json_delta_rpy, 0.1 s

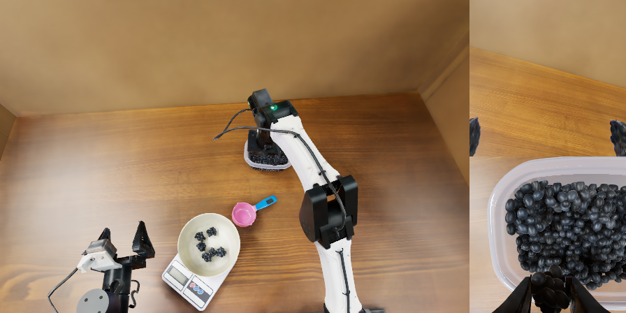R 485 -108 106, 16 5 -99, -13 -99 -7, 20. L 246 259 195, 100 3 -8, 5 -97 25, 88. Camera 71 -4 865, 47 -2 -88, -7 -100 -1

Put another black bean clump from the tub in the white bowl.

{"right": {"position": {"x": -0.1, "y": 0.1, "z": 0.8}, "grip": 0.21}}
